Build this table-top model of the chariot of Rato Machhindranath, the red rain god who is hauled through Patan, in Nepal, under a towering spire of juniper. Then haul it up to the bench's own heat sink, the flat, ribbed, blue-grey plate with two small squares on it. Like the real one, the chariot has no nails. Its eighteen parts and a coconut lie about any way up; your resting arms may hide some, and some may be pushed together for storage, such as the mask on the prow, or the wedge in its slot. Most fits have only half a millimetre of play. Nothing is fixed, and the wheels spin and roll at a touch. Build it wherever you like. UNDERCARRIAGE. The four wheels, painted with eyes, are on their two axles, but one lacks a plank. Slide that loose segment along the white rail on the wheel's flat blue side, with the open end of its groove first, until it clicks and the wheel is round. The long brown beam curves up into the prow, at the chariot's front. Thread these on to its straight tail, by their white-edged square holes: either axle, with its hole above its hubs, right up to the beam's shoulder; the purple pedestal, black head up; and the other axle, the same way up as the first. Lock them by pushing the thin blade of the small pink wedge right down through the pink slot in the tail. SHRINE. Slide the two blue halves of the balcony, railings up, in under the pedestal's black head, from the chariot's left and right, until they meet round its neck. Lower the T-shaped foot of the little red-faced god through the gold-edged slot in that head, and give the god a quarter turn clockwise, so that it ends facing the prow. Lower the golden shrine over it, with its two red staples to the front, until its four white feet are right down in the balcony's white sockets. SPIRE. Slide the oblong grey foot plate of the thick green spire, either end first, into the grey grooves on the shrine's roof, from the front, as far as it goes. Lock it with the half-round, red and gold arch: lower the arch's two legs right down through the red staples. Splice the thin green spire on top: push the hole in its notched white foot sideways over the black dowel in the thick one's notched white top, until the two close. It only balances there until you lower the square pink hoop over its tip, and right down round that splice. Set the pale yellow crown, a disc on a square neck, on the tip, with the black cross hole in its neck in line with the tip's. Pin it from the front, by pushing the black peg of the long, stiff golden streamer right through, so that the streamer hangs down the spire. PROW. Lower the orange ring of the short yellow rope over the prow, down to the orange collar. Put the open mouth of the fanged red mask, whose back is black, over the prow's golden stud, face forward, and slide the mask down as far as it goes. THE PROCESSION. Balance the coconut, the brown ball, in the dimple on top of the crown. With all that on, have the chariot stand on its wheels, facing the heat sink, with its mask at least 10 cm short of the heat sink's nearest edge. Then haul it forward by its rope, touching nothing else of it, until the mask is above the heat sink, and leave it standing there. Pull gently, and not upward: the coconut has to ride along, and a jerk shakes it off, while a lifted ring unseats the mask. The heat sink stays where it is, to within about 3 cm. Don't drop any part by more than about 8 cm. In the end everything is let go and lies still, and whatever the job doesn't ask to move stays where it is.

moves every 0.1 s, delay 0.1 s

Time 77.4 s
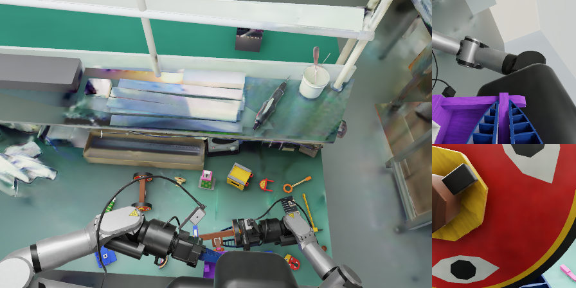C563 R505790297401502486486520597020e600756256 L514711269595510472500405467012e395681258

R499495499 L500505506
R499496499 L499505506
R499496499 L499505506
R499496499 L499505506
R499497499 L500506507
R500497500 L500506507
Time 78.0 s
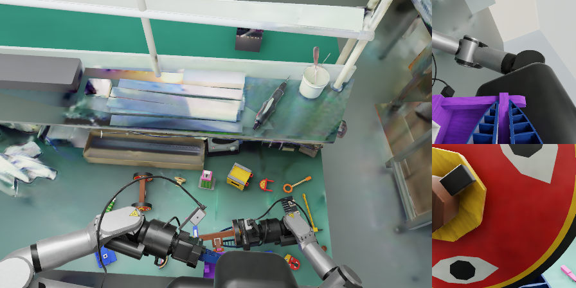C563 R505790296401501486486520597020e600756256 L515710269595510471500405468012e395681258

R500497500 L500506507
R500498500 L499506508
R499498500 L499506508501497501490
R499498500 L500506508501497501490
L500506508
L499506508
R500498500494500500490 L499504507
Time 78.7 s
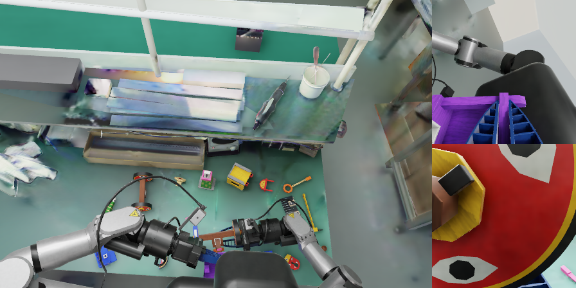C563 R505790296401501486486520597020e600756256 L515710269595509471499405468012e395681258

R500498500488500500490 L500502506500498501490
R500498500476499498490 L499497513499499500490
R500498501466499497490 L499493520498500500490
R501501502464500495486 L498492539495499500490
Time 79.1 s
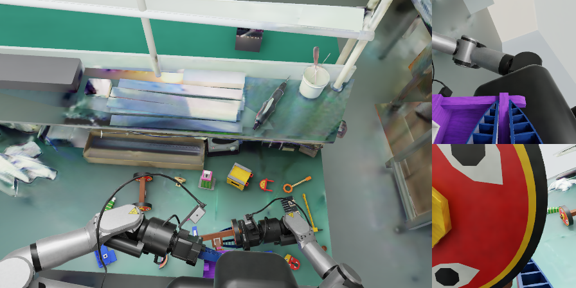C563 R504788296401498484485545588024e600755257 L514708271595508471499405469012e396681259

R502504503464500494484 L497493552493498500490
R502505505473501495483 L497495563491497500490
R502506506483501496483 L497496564489498500490
R503510504492501496483 L496498567487498500490
